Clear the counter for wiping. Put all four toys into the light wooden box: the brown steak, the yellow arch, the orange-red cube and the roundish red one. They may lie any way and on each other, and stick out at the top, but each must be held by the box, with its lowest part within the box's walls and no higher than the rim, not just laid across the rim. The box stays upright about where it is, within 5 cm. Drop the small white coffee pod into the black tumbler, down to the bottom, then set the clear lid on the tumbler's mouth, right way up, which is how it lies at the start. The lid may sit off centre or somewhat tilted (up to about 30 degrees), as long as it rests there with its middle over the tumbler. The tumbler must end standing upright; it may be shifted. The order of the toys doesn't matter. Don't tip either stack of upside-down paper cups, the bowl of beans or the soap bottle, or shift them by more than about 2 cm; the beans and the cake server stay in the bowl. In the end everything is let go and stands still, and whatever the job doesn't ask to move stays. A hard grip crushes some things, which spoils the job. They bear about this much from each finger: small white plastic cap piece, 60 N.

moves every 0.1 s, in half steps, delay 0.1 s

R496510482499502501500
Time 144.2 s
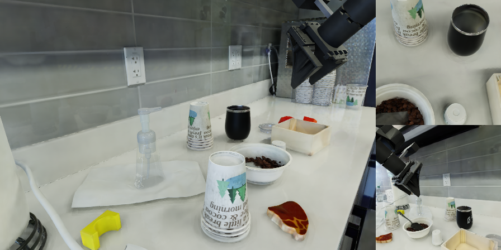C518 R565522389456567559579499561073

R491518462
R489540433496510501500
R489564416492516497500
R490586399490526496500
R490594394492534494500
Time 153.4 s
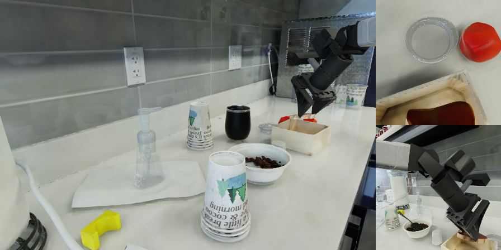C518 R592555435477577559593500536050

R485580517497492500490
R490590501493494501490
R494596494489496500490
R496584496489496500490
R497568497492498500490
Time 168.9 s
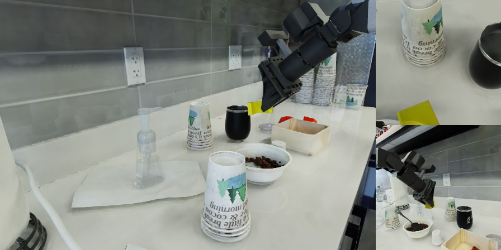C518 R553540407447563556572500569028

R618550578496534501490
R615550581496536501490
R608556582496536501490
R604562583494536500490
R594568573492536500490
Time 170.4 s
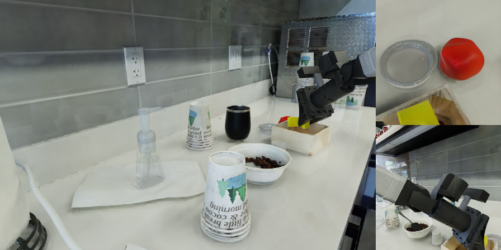C518 R594564442480559578597500524028

R500534486492500500490
R500530486492500500490
R500530486492500500490
R500530486492500500490
R500530486492500500490
R500530486492500500490
R502530487492500500490
R500526489493500501490
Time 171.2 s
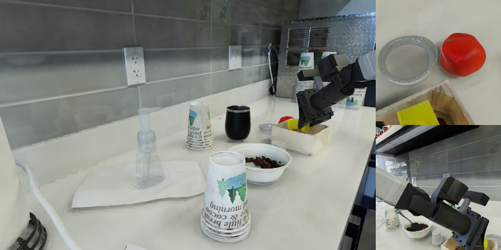C518 R594566441481559578597500524028

R500520492
R499512496
R499502499
hold
hold
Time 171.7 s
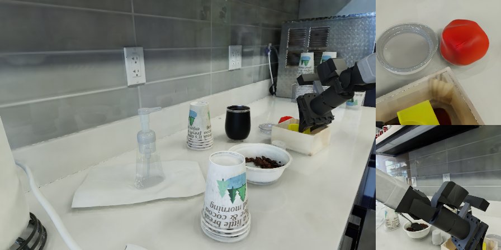C518 R594569440481562576597501524028

R500498500500500500514
R500498500500500500512
R499498501500500500511
hold
hold
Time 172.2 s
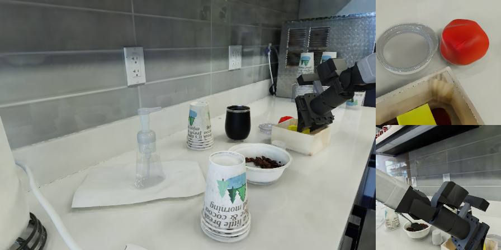C518 R594569440481562576597501524039

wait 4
R501456501506500500500
R503416500513500502500
R497384506516502502500
R490360510517504503500
R486374538513516502500
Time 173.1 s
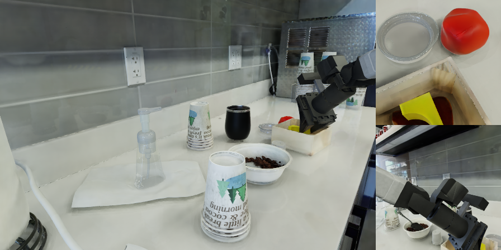C518 R595567437482566573597501524039

R486406558506528500500
R485444572499536499500
R491486578490542498500
R498500568490540498500
R500490561496536498500
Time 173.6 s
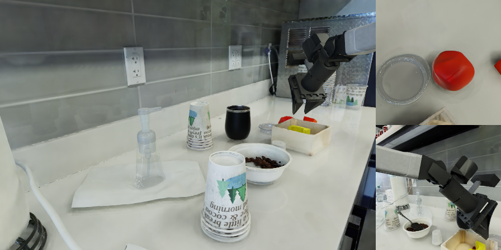C518 R592556447494570571600501508039

R499476548503528500500
R498472541507522502500
R502476526508514500500
R508480514506510500500
R507484510504506499500
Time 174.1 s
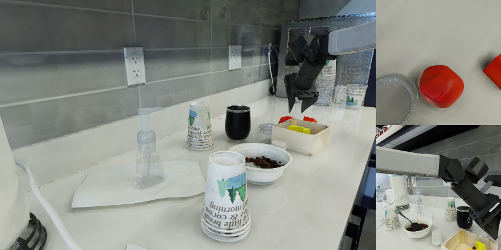C518 R592556454504573568600500493039

R504484510504504499500
R503484511507502499500
R504486510506502500500
R504486510
R501486510
R500486508
R501490507
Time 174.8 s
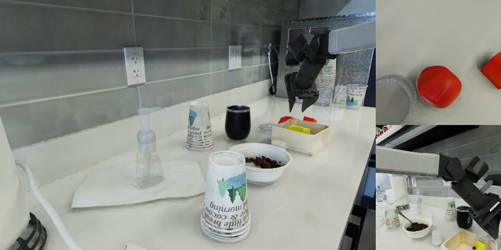C518 R593555454505573569600500492039

R501492507
R500494503
hold
hold
hold
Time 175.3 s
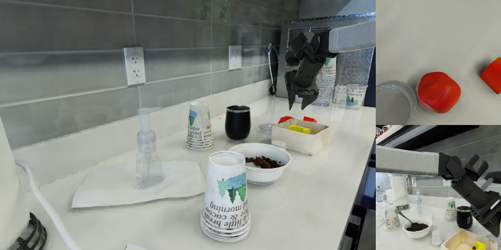C518 R593554455506571570600501491039

R507512519499496499536
R512520536499492499536
R511530558499484499521
R514536572497476500500
R510532571497472500500
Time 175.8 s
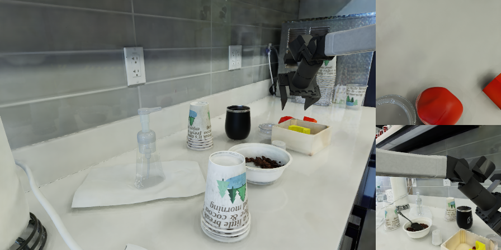C518 R593556463504570571600501493075

R504526562496470498500
R497520547499472499500
R493516539500476500500
R494530520496480498500
R498544513494484500500
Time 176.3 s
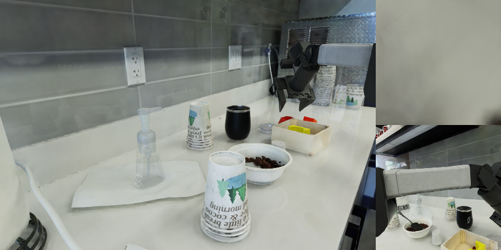C518 R595560475496571571600500505074

R494544503496486498500
R490534498499488499500
R492542488494490500500
R493538481494492500500
R495516486497494500500
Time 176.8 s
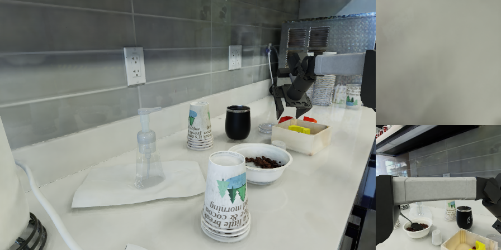C518 R594570477494571570600500509074

R495502483500494500500
R495484489503494500500
R498484486500494500500
R498480486
R499480487
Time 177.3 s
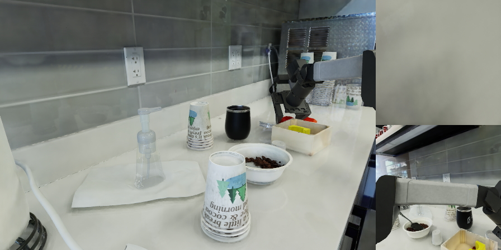C518 R594575477494571570600500509074

R498480486500494500500
R496480487500494500500
R496480487500494500500
R497480489
R497480491
R499484496
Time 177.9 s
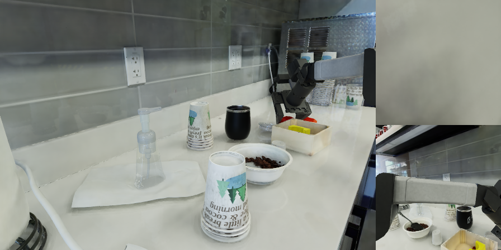C518 R594574476492572569599500511074

R500492497
hold
hold
hold
hold
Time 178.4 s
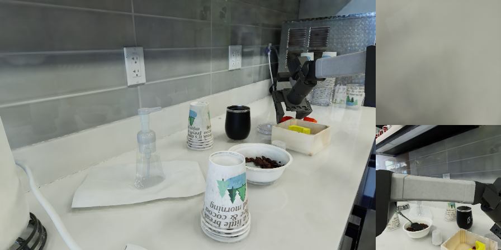C518 R594572476492572569599500512074

hold
R500498503500500500460
R500498503500500500460
R500498503500500500475
R500496503500500500487
R500496506501500501487
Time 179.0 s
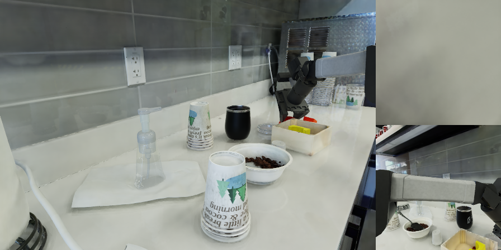C518 R594572475492572569599500512047

R500496506503500500487
R498498507
R497498506
R500498506
R500500506
hold
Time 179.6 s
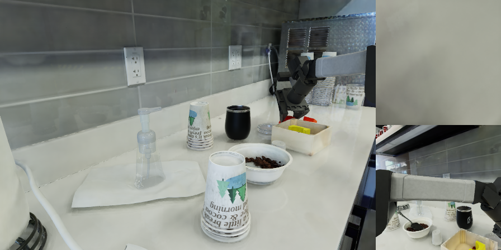C518 R594572475491572569599500512047

hold
R500504500
R501506499
R501506499
R501506499
R500506497
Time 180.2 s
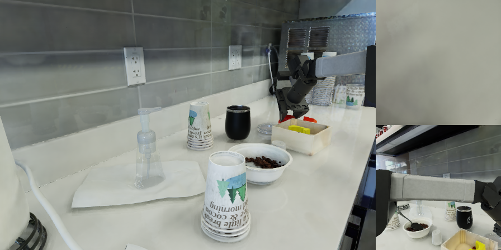C518 R594571476491571570599501512047

R500506497
R500506497
R500506497
R500506497
R500506497
R500506497
R500506497
R501506499
R501506499
R500506497
R500506497
R500506497
R501506499
R501504499
R500482500500500500490
R499456501503500500490
R498442510507500502490
R498436518511500503490
R500450514507502502490
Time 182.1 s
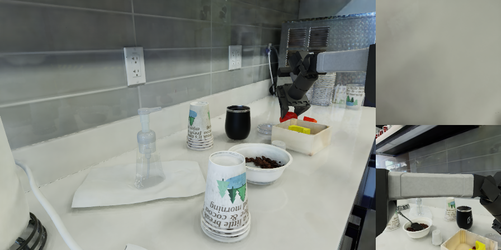C518 R594566475491572569599500512047

R504462510
R512464510506502500490
R521458508510504502490
R531466504510506502490
R540466501513508502490
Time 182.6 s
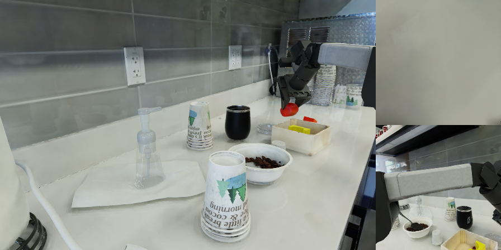C518 R595559476492570571599500511046

R544452491514510500490
R543432487518510502490
R527398482518510502490
R513376476518512502490
R499386467510514502490
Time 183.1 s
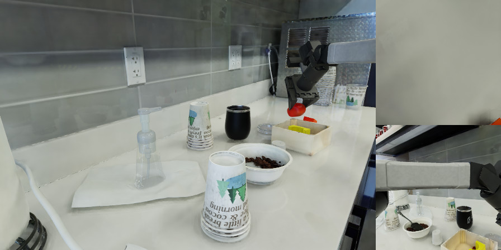C518 R601558474495568573600500507046

R488398464503516503490
R478404460501520504490
R467406462504520504490
R460438441498524504490
R459458425494528503490
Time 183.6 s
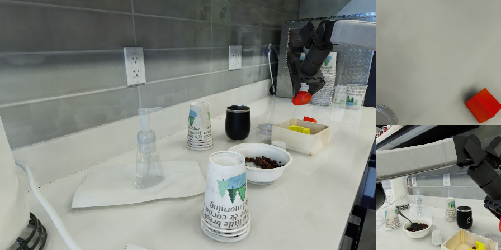C518 R599545463501573568600499499046

R460486403490532504490
R459492393493534504490
R462496396498534504490
R466500406503534506490
R475512427506530506490
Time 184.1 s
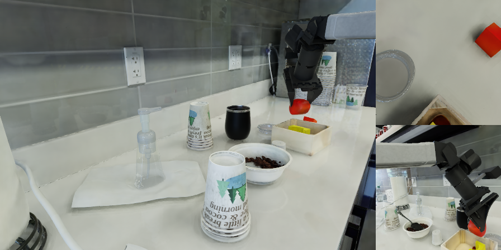C518 R589550443511581557599497486046

R483524444507528504490
R497534470508522506490
R503540486508516503490
R509536497508512503490
R510530499507510502490
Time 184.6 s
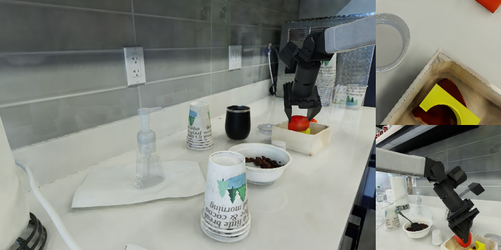C518 R586562434516582555597498476046

R508518500506508503490
R506512500504506502490
R503492503507506502490
R500480506508506503490
R503478506508506503490
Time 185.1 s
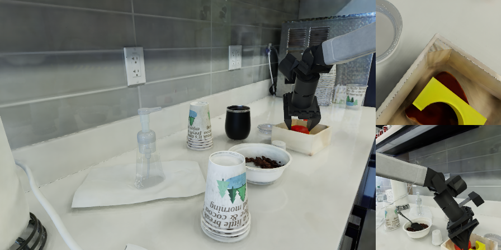C518 R587568433517582555597497475046

R503478506508506503490
R503478506508504503490
R501478504508504503490
R501480504508504503490
R503480503507504502490
R501480501507504502490
R501482501507504502490
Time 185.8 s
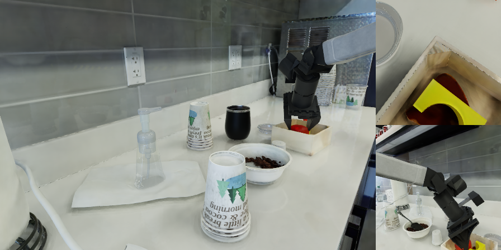C518 R587567434517581556596498474046

R501488501
R501496501
hold
R500504500
R500504500
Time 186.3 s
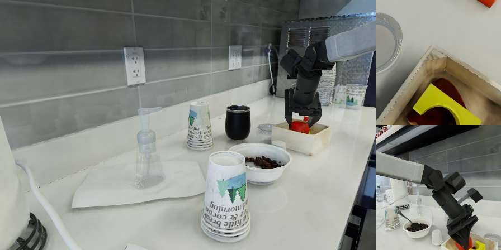C518 R587565434517579558596500472046

R500504500
R500504500
R500504500
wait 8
R500502500497500500522
R500502500497500500522
R497502500497500500516
hold
hold
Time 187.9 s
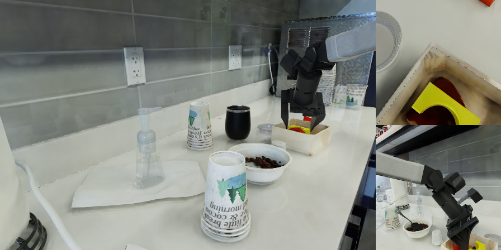C518 R587565433517580558596499472068

R497500506
R497500506
R497500506
R498500504
hold
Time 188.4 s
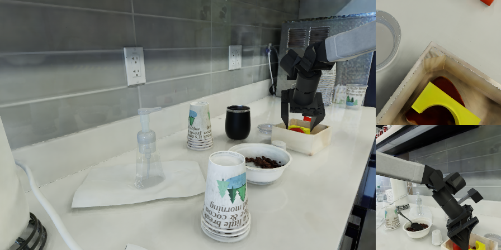C518 R587565434518580557596499472067

R492460500506498503500
R486422497511496506500
R503402503514496506500
R517392506515496505500
R543396519516482502500
